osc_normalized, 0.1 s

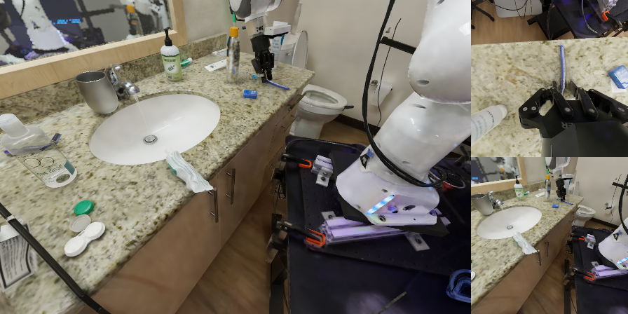R 293 -490 16, -35 25 -90, 51 86 4, 36. Camera 301 339 355, 9 -70 -71, -98 -17 5

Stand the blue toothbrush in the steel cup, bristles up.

[0.000, 0.000, 0.000, 0.000, -0.002, -0.007, 1.00]
